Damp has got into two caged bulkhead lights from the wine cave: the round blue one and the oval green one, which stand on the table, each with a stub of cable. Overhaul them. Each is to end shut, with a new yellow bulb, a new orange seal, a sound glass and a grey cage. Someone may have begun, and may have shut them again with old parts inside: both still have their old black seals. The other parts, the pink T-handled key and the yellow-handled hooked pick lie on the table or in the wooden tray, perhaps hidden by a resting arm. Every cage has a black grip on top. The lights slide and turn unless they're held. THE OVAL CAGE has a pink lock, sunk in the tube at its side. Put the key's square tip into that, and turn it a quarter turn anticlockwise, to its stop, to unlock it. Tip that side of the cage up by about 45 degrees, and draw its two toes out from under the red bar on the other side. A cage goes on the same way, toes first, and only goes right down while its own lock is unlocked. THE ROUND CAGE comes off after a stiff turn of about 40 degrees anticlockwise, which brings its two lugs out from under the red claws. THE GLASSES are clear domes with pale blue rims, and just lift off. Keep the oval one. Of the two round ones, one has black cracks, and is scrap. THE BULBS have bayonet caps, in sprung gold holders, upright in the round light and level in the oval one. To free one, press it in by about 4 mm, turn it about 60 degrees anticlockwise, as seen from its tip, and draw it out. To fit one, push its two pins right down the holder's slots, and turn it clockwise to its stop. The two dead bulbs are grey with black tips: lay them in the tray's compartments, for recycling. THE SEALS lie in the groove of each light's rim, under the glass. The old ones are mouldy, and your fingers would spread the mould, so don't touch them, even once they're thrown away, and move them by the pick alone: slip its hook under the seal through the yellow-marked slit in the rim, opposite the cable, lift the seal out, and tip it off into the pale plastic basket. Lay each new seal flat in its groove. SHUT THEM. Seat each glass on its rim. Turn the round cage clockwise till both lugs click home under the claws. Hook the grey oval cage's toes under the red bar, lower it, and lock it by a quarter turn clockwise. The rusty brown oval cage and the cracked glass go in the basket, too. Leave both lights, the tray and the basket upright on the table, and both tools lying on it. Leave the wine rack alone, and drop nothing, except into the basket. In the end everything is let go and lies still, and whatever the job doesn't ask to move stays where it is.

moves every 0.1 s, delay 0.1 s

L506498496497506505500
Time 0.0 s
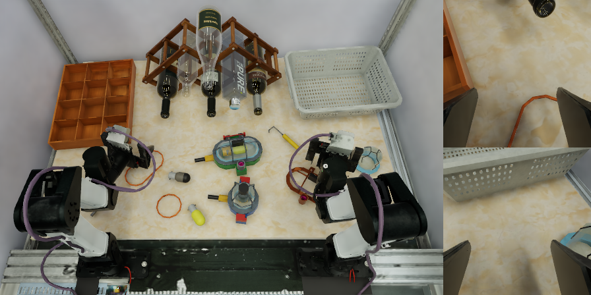C561 R580722372533514593594493467089 L429726380533522592594498466088

L511496491495512510500
L517492488493518515500
L521487488494522517500
L524494486491524518494
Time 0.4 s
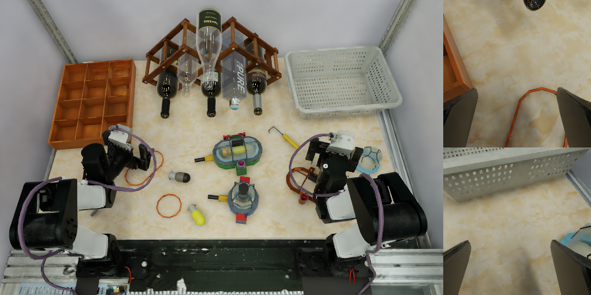C561 R580722372533514593594493467089 L430724378538528588591504459088

L525504480487525519494
L524509477485525519492
L524507476486525519500
L523506476487526518492
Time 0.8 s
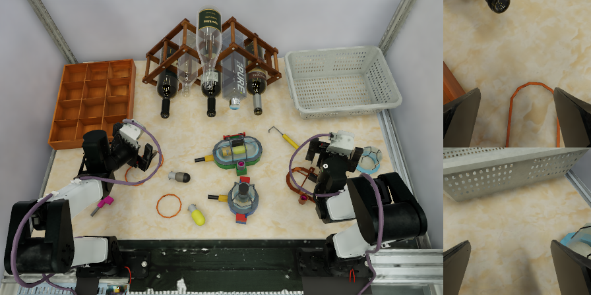C561 R580722372533514593594493467089 L436722375549543576580514441080

L523505476488526518494
L522504476489526518489
L522504476489525518492
L520506476488525518487
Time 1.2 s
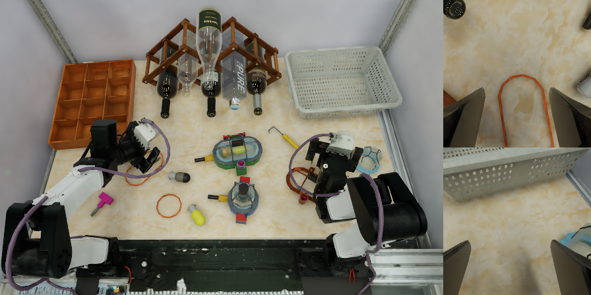C561 R580722372533514593594493467089 L443722371555559560561520424069

L517507476487524519492
L515507476488523519489
L514506476488523519494
L514505476488522520492
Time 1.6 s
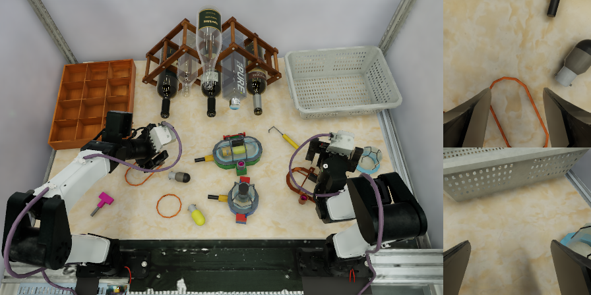C561 R580722372533514593594493467089 L449723366556573540539520410056

L513505477488522520500
L512504477489522520493
L510504476489522520500
L508503477489521519495
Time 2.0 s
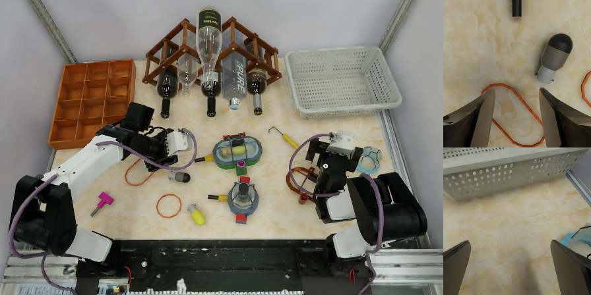C561 R580722372533514593594493467089 L455723361548585522515516403047

L507502479490519517500
L504501481491516514500
L500500485493511510500
L499500486493509509500
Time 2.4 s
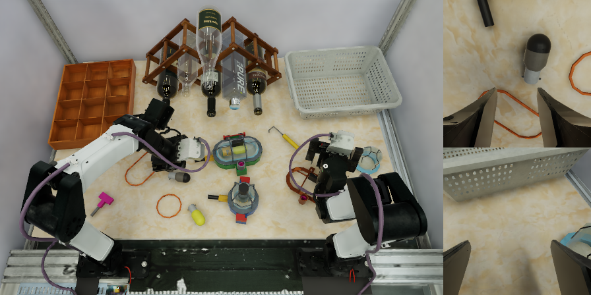C561 R580722372533514593594493467089 L458724357538592508496510401044

L501499488494509509500
L504499488494510509500
L506499488494511509500
L503498488494510508500
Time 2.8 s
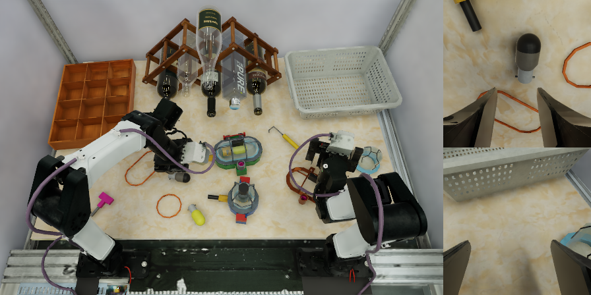C561 R580722372533514593594493467089 L460724355531595501488506401044

L500498490495507506500
L498498492496505504500
L497498493497503503500
L499498494497503502500
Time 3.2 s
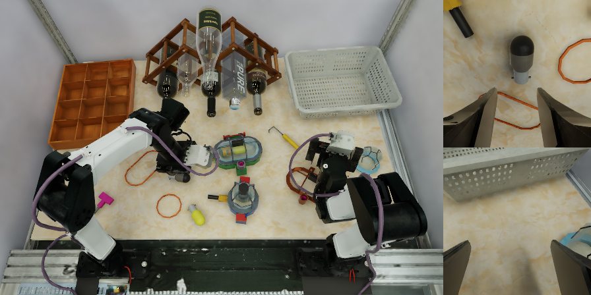C561 R580722372533514593594493467089 L460724354527596497482502402044

L500498495497502501500
L500498496498502501500
L500499496
L500500497
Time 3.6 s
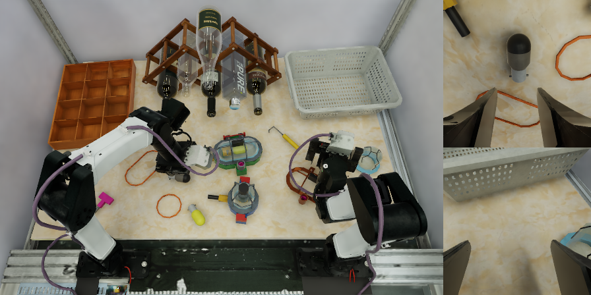C561 R580722372533514593594493467089 L460724353525597496481501402044

hold
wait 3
L506510501
L509518501500499499500
L511523501
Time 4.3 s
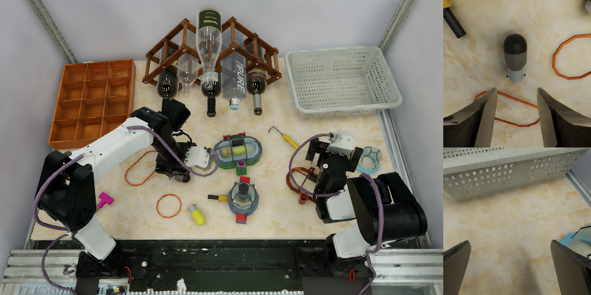C561 R580722372533514593594493467089 L460724353525597494479500402044

L508526499
L505524498500497499500
L503521499500496499500
L502515500500496499500
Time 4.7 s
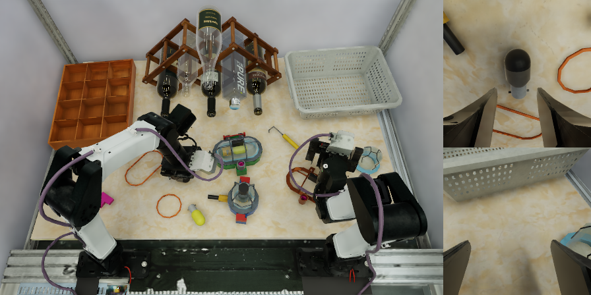C561 R580722372533514593594493467089 L463730353525597494478500402044

L502514499500497499500
L501514498
L500516497
L500517497
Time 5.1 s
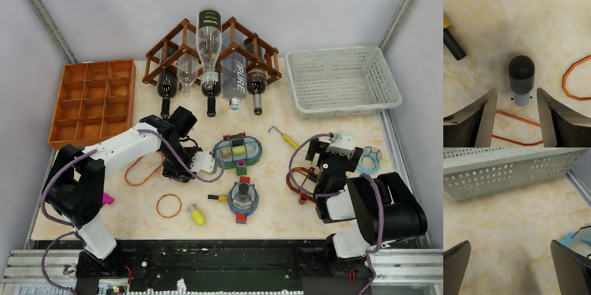C561 R580722372533514593594493467089 L463733353526597495479501402044

L500517497
L499513496
L499510496
L499507496
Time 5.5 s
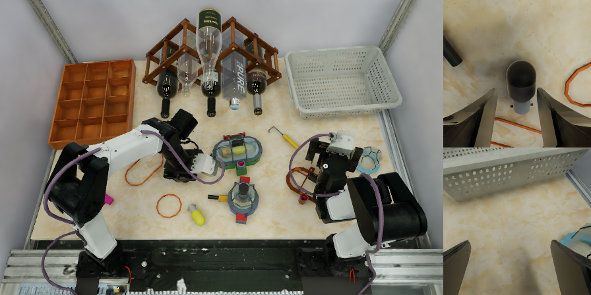C561 R580722372533514593594493467089 L463736353526597495479501402044

L499506496
L499506496
L499506495
L499505496
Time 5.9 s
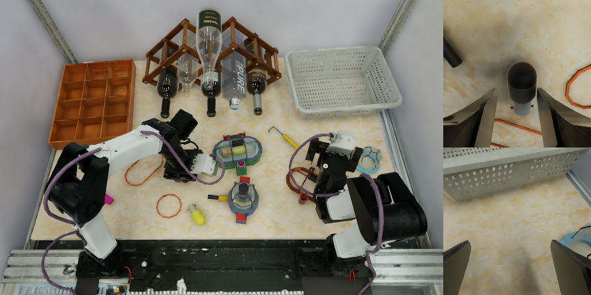C561 R580722372533514593594493467089 L463736353526597495480501402044

L500503498
hold
hold
hold
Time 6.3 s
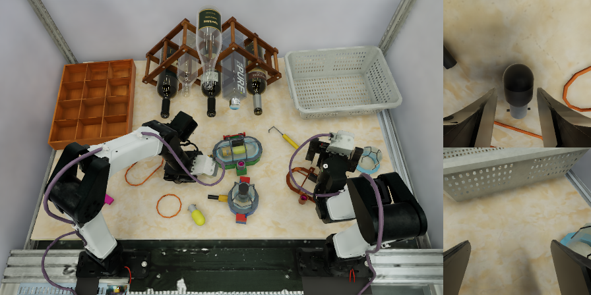C561 R580722372533514593594493467089 L463737353526597495481500402044

hold
hold
L500500499499500500460
L500500499499500500460
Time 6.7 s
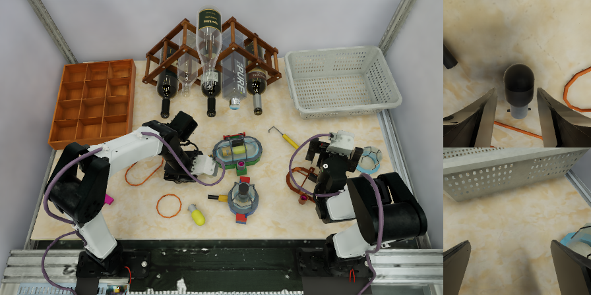C561 R580722372533514593594493467089 L463737353526596496481500402038

L500500499500500500469
L500500499499500500469
L500500499499500500469
L500493499
L500486499
L500473499
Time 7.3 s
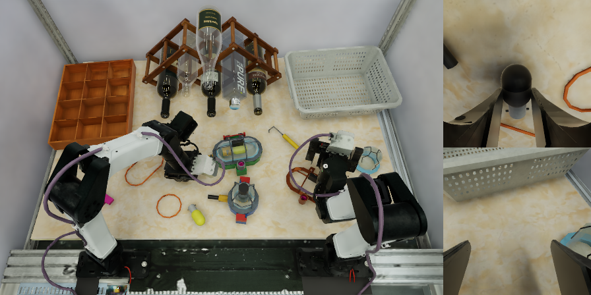C561 R580722372533514593594493467089 L463737353526597495481500402031

L501461500
L502464503
L502471502502500498490
L500480499
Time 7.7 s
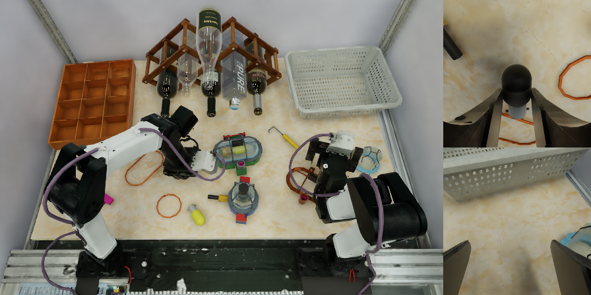C561 R580722372533514593594493467089 L463732353525597493481498402031

L500484500
L502485502503500498490
L503485503503500497490
L503486504504500497490
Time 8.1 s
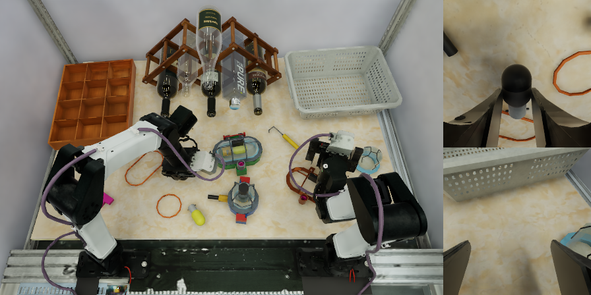C561 R580722372533514593594493467089 L462731352524597492481497402031

L503489504503500498490
L501495503
hold
L500503500
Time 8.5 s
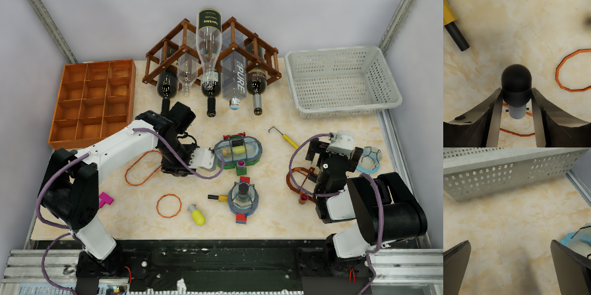C561 R580722372533514593594493467089 L463727353526596496481501402031

L499503499
L500503500
L500503500
L500503500
L499503500
L500503500
L500503500
L500503500
L500502500
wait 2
